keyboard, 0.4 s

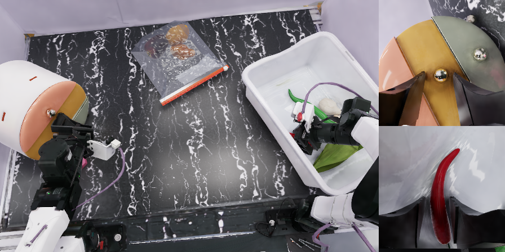R 322 803 260, -65 70 30, 42 0 91, 41. L -357 685 262, -15 42 90, -21 87 -44, 51. Camera 825, -1 94 35, 100 1 0

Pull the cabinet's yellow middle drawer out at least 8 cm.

R> d1 w1 x41 L> f1 x40
